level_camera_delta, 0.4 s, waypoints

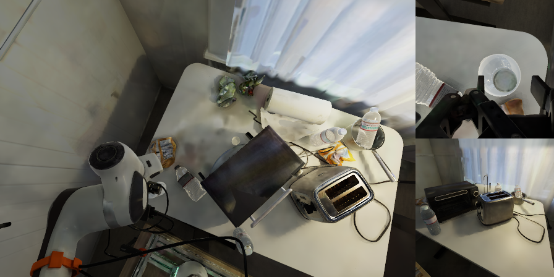R -235 700 -40, -7 96 -25, -97 -1 23, 58. Camera 898, -1 98 21, 100 1 0

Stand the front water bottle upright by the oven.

R502507495500500499460
